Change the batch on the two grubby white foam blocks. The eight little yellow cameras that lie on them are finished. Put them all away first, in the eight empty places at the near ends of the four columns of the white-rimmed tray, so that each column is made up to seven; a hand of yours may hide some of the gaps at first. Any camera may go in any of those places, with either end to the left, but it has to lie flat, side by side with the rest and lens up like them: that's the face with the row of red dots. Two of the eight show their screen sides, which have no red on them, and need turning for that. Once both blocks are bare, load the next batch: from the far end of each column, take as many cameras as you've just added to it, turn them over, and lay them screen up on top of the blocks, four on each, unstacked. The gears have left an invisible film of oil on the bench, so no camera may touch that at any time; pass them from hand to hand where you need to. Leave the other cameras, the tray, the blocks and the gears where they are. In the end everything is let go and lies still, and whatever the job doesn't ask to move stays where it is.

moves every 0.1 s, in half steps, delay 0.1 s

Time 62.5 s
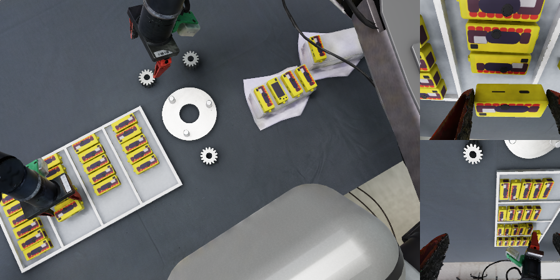C580 R468671320467592481547499412085 L419717246515596475586500552060

L497510485
L500508493
L502508497
L502508497
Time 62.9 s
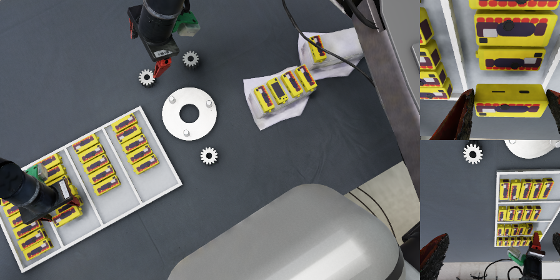C580 R468671320467592481547499412085 L418718244516595474587500550060

L502508497
L502506497
L504504498
hold
hold
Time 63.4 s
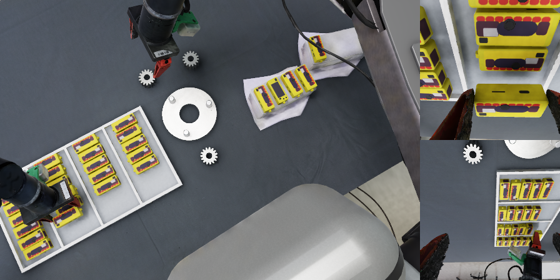C580 R468671320467592481547499412085 L418719244515595473587500550060

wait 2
R509504508
R532516525496502502500
R566534550495506504500
R607556575495512504500
R642574587494514503500
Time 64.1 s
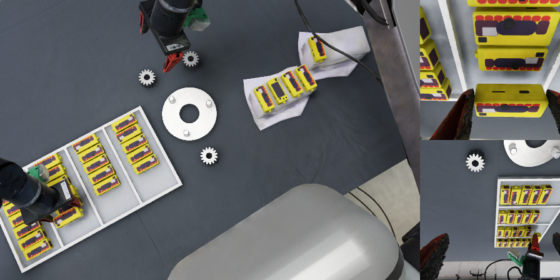C580 R475674325465591479548499412085 L418719244515595473587500550060

R672582590494518503500
R698586585496522502500
R718586571497522501500
R728582553498522499500
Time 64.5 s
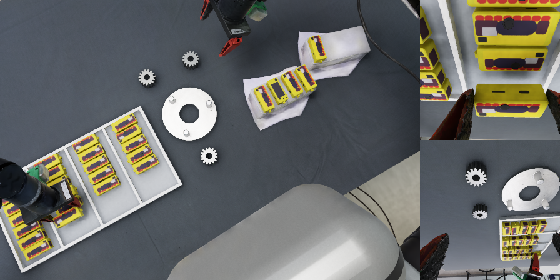C580 R506688339460590480541497409085 L418719244515595473587500550060

R726572536501522498500
R715558516502520497500
R695544502502518497500
R665532494503514495500
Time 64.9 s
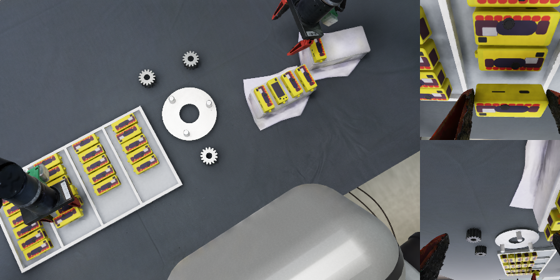C580 R545700345459590485531498405085 L418719244515595473587500550060

R628524491503512495500
R580514493504508498500
R535508495
R512504500
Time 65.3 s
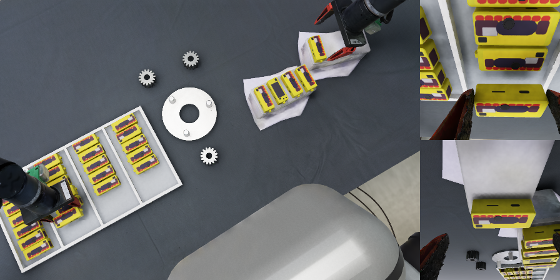C580 R566703343460591489525500403085 L418719244515595473587500550060

R502504501
hold
hold
R502504501
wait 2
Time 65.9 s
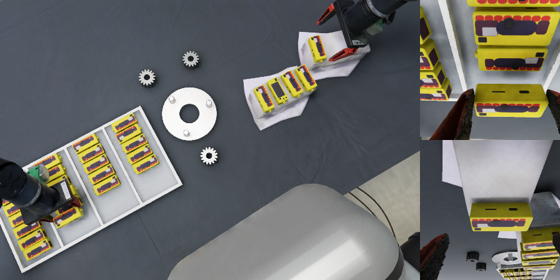C580 R567704343460591490525500403085 L418719244515595473587500550060

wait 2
R502508501 L505508499
R503514502500496500500 L508514498
R502518501 L508518498
R499518502 L504520500
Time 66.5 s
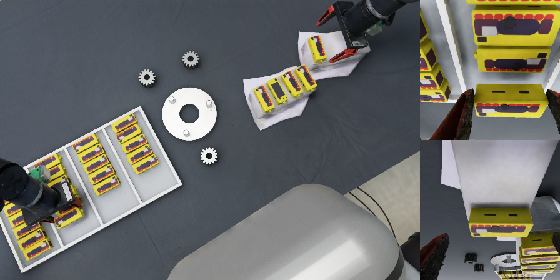C580 R568706343460591490526501404085 L419720243515595473587500550060

R498520499 L502522504
R498522499 L499524506
R498522499 L499522506
R498520499 L500520507
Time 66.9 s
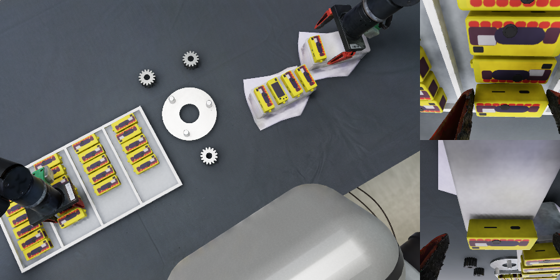C580 R567709343460591489526500404085 L419724243515595473587500550060

R499512502498500499487 L501512505
R499506502498500499487 L501506503
R499502502500500500492 L501502503
L500502504
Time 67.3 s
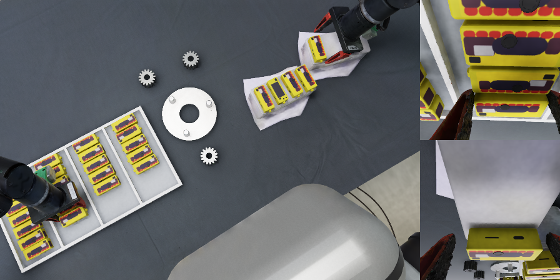C580 R567711343460591489526500403074 L419726244515595473587500550060

hold
hold
hold
hold
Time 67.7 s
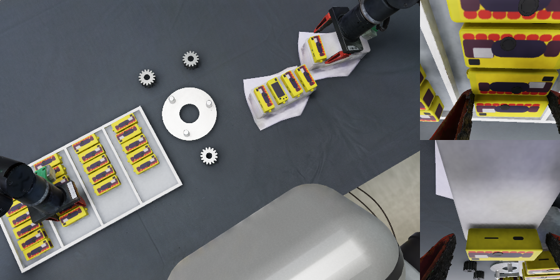C580 R567711343460591489526500404073 L419726244515595473587500550060

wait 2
R500502500 L500504500
R500506500 L500506500
R500504500500500500473 L501504498500500500514
R500502500500500500473 L501502498500500500514
R497500501500500500484 L500500500500500500510
R497500501500500500488
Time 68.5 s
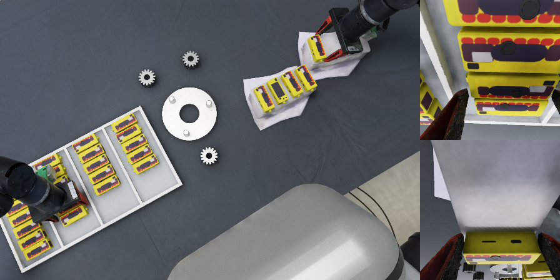C580 R568712343460591489526500404060 L419727244515595473587500550071

R497500501500500500488
R497500501500500500488
hold
R498488499 L500492500
R500476500 L500484500
R500462500 L498472499
R499450502 L498462499
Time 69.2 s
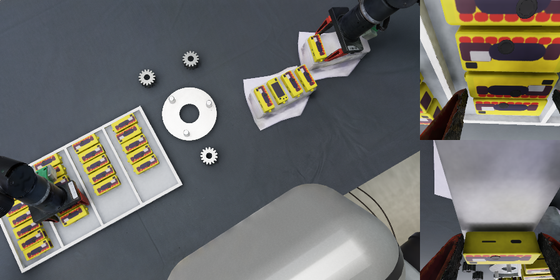C580 R567710343461591488527499404060 L420726244515595473587500549072

R493450500 L502458513500488500500
R486456496 L507460527499478502500
R468456491499498502490 L519454548500470500515
R458452489 L528448563500466500515
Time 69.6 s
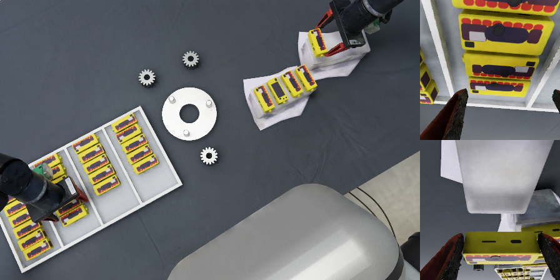C580 R565703343461591489527499404060 L421721245518595473583500556072

R449448489499496502490 L533444575502464501509
R445448484499494502490 L537444577502464501500
R446448485499494502490 L537442577502466501500
R446446485500496504490 L537442577502466501500
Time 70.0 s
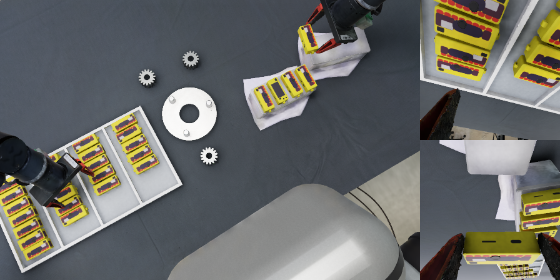C580 R556694341461591487528498404060 L428712258524594478562502578086

R446446485500496504490 L539442576503464499500
R446448485 L538444575503464499500
R446448485499494502490 L536444574502466501500
R447448483499494502490 L536442574502466501500
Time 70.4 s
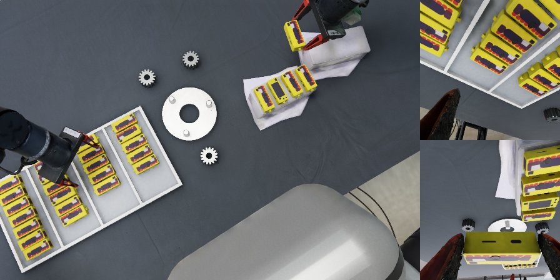C580 R547685338460590485529498404060 L434703271529594485539503592086

R446448485 L540442574500466500500
R447448483499496502490 L540442574500464500500
R447448483499494502490 L540442574502464501500
R447448483 L541442572502466501500
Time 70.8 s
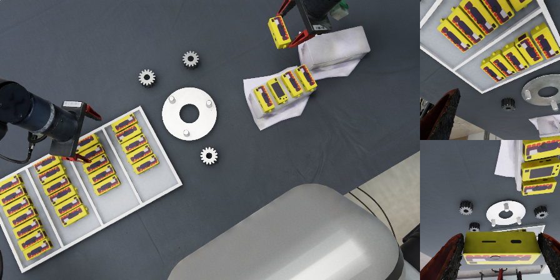C580 R537676336460590484531497405060 L441694284532594492513504599086

R448448486500496500490 L540442571502466501500
R448448486499494502490 L541442572503466499500
R448448486 L542440571503466499500
R450448487499498502490 L541440570502464501500
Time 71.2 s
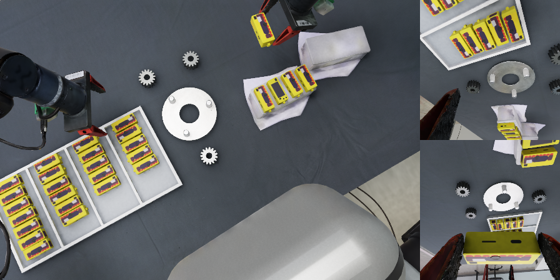C580 R527667333460590481534496406060 L448685297533594500486505599086

R450448487498496499490 L542440571502464501500
R449448489 L542442571500466500500
R459458490499496502490 L535452555500472500500
R470470492 L530464540502474501500
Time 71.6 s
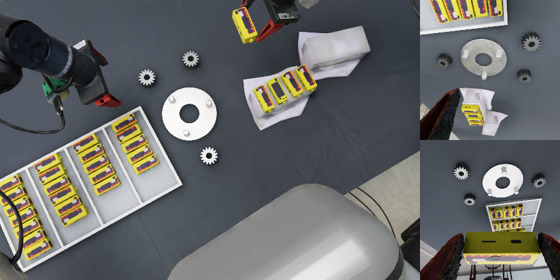C580 R517658331460589479536495407060 L454676309532595508461505592086

R488486497 L518478522502486501500
R497492501 L505486507
R502494501 L499490502
R502494501 L496492502
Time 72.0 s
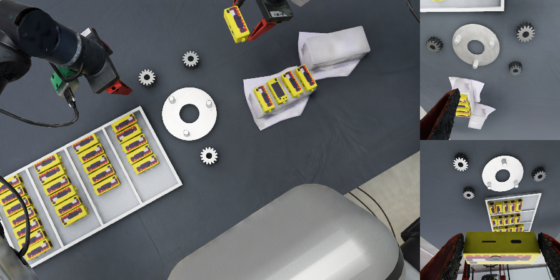C580 R515656330460589479537495407060 L457673313531594511452506588086

R502496501 L497492501
L497492501
L497494501
hold
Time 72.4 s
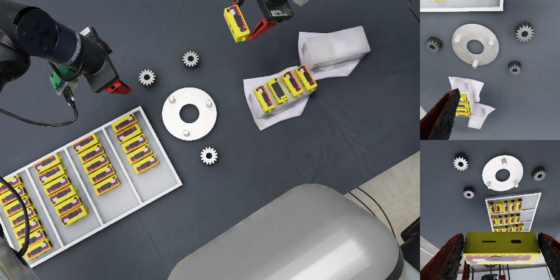C580 R515655330460589479537495407060 L457673313531594511452505588086

hold
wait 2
R490504501
R457518503501498498490
R413536503502494497490
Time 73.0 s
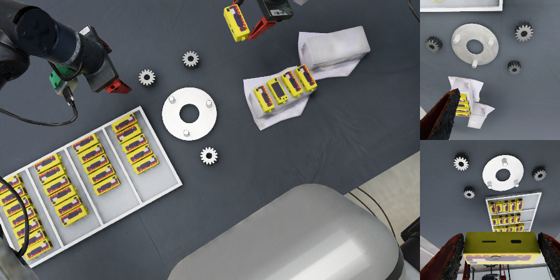C580 R514655331460589479537495407060 L457672313531594511452505588086

R368556488503490495490
R339572471501488494490
R327582451500486496490
R331586432500486496490
